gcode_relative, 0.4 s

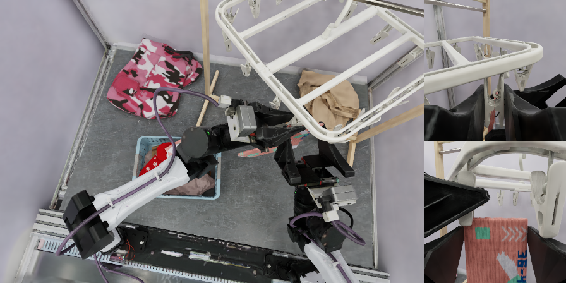R 337 -168 400, 74 23 64, 28 -96 2, 74. L 339 -143 443, 26 -83 50, -95 -30 0, 18. Camera 149 0 858, 28 5 -96, 17 -99 0

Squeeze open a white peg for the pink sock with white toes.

T1 G91 G1 X0.4 Y-0.1 Z0.3 A0.0 B0.0 C0.0 S63.4
T2 G91 G1 X0.8 Y0.1 Z0.3 A0.0 B0.0 C0.0 S4.3
